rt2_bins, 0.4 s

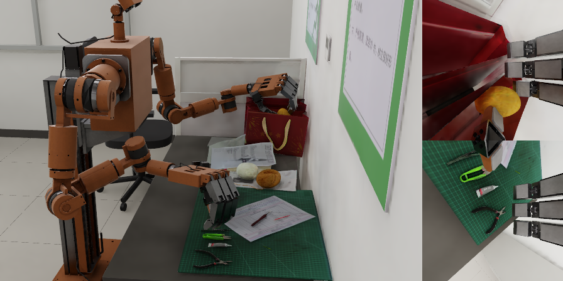R 383 -377 105, 0 -1 -100, -14 99 -1, 54, tips -134 -49 135, -154 -111 132, -132 -141 130, -108 -166 117. L 615 491 187, 26 21 -94, 87 38 32, 38, tips -131 60 129, -143 114 123, -107 130 125, -83 155 114. Camera 517 -1776 866, -10 93 -34, 99 10 0

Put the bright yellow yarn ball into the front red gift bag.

0 128 128 128 128 128 128 136 128 128 128 128 128 128 128 128 128 128 128 128 128 129 127 127 125 129 176 128 128 128 128 128 128 128 128 128 128 128 128
